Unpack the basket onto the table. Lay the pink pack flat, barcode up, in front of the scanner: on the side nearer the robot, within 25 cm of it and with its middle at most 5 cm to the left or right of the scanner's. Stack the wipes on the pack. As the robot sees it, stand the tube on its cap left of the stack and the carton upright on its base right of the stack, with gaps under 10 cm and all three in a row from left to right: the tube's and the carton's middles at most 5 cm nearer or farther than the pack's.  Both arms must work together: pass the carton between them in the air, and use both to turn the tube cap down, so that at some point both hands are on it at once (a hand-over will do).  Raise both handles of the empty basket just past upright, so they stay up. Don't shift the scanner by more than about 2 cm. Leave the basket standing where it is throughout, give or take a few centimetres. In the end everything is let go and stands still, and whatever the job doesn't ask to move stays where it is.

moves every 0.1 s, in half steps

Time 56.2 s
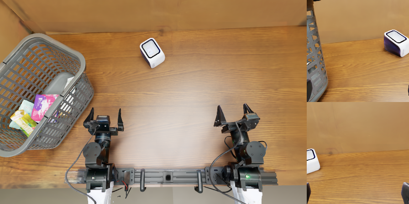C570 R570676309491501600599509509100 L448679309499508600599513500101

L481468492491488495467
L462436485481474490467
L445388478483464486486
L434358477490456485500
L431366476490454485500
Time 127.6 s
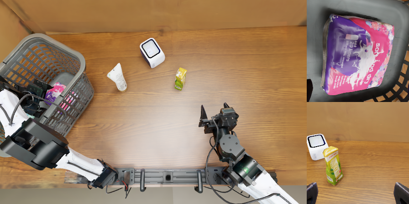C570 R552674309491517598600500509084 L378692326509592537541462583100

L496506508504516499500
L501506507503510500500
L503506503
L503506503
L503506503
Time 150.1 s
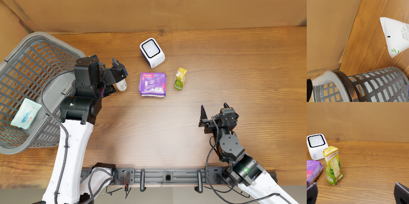C570 R552675309491517598600500509084 L445649337484562577532577444100

L392430501482476478500
L405446498485482479500
L418464498486486480500
L427476493486488483500
L448488496489494486500
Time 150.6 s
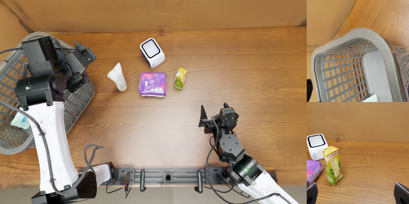C570 R552675309491517598600500509084 L424637336479572566550566444100

L444496495488494489500
L434502489485494489500
L419506487483490488500
L440508490487494490500
L441518489487496490500
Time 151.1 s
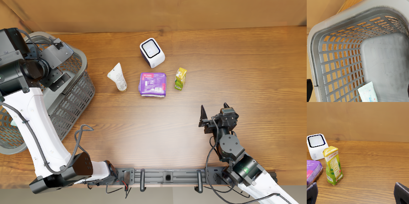C570 R552675309491517598600500509084 L410636334479579558560557445100

L436526483485496489500
L423532478483492488500
L442530483485496491500
L445536483485498491500
L442544477484496490500
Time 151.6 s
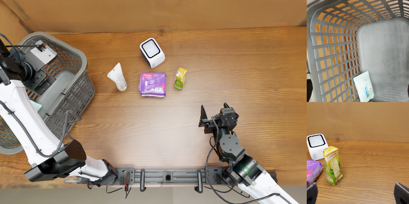C570 R552675309491517598600500509084 L397640331479584549568549445100

L431554474483494488500
L448548478484496490500
L452552477484498490500
L451554473485498491500
L441564466484494490500
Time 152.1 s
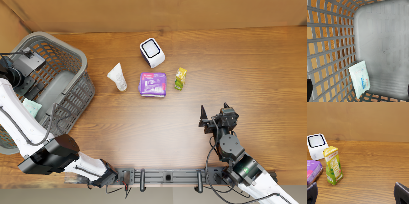C570 R552675309491517598600500509084 L385648326479589540574541446100

L455560470484496490500
L456574472480498488500
L455584470480496488500
L445594462477494488500
L457582463478496489500
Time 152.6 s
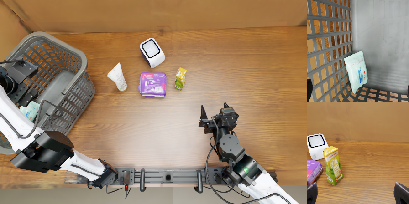C570 R552675309491517598600500509084 L375658322481593532578535448100

L458582462478496489500
L455584462478496489500
L449594457475494489500
L458584462478496489500
L463582461478496489500
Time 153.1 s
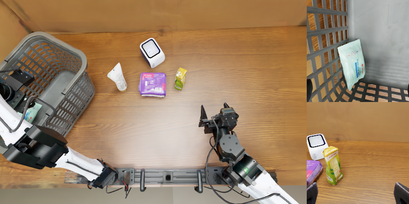C570 R552675309491517598600500509084 L366669318482596523582528450100

L465578461480496491500
L465578461480496491500
L475572464481498490500
L480564467484498490500
L485558469485500491500
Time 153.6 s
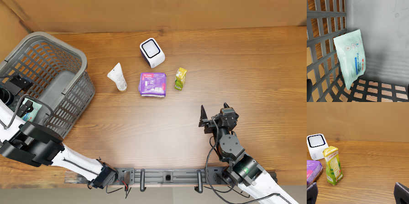C570 R552675309491517598600500509084 L360677315482597516584524451100

L486556470485500491500
L489556470487500490500
L490552472487500490500
L491550471487500490500
L493550472487500490500
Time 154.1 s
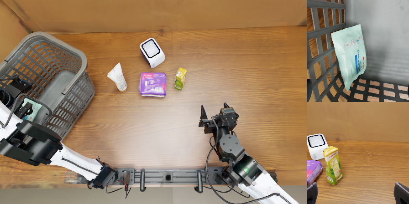C570 R552675309491517598600500509084 L358681313482598513585522452100

L493548472488500492500
L494542474490500490500
L498540473490502490500
L501538476490502490500
L502534477491502492500
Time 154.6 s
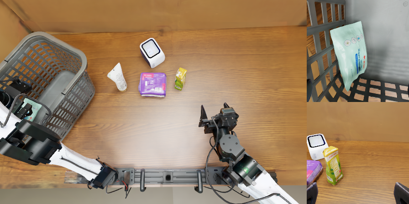C570 R552675309491517598600500509084 L356683313482598512585521452100

L502534477492502491500
L503534479492502491500
L503528482494502492500
L502518490495502494500
L502508496
